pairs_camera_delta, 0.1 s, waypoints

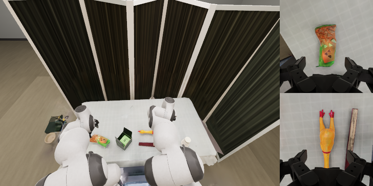R 199 275 1061, -3 69 72, -2 72 -69, 85. L -384 326 990, -2 69 72, 37 -67 65, 85. Camera 1150, 3 -70 -72

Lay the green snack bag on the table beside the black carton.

R: position x=+0 y=+0 z=+0 rotation rx=-0.2 ry=+0.2 rz=-0.4 grip=+1 | L: position x=+1 y=-1 z=+3 rotation rx=-0.6 ry=+0.0 rz=-0.1 grip=-1
